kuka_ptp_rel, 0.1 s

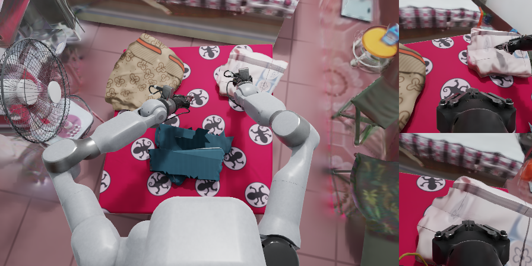R joints -156 -71 72 51 128 -4 18, 797 -226 100, 73 -4 -69, 9 -98 16, 0. L joints -5 -55 59 -81 -95 22 -15, 651 11 144, 56 -49 -67, -48 -85 21, 0. Camera 79 -30 1277, 33 1 -94, 1 -100 0

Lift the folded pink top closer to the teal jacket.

R: PTP_REL {A1 0.86, A2 0.73, A3 -0.10, A4 2.88, A5 0.04, A6 0.66, A7 1.67}
